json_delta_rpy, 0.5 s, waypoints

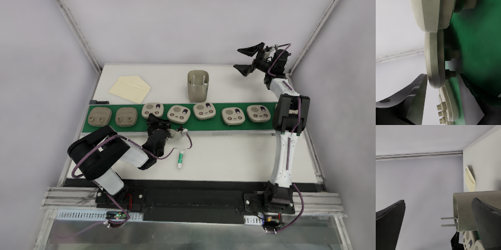R 637 -193 196, 61 79 -2, -4 0 -100, 88. L 330 204 88, 96 8 -26, -26 0 -96, 44. Camera -124 11 844, 50 3 -87, 5 -100 -1

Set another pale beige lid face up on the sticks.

{"right": {"position": {"x": 0.1, "y": 0.0, "z": -0.2}}, "left": {"position": {"x": 15.1, "y": -1.6, "z": 4.9}, "rotation": {"roll": -1.6, "pitch": -1.0, "yaw": -1.9}}}
